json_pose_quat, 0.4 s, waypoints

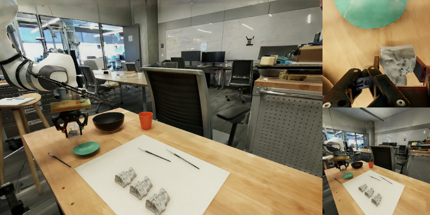R 455 270 55, -1 4 -100, -95 30 3, 49. Camera 240 -468 387, 70 64 -31, 67 -74 -2
{"arm": {"position": [0.455, 0.270, 0.055], "rotation": [0.007, -0.589, 0.808, 0.021], "gripper": 0.049}}

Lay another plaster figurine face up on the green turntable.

{"arm": {"position": [0.458, 0.223, 0.064], "rotation": [0.012, -0.691, 0.721, 0.049], "gripper": 0.009}}
